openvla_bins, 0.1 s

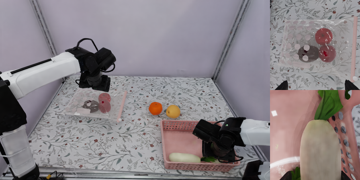R 349 278 645, 26 55 80, 94 6 -35, 65. L -186 -15 705, -17 30 94, 98 16 13, 80. Camera 668, -1 -76 -64

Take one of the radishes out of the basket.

128 128 128 128 128 128 153 128 128 128 128 128 128 229
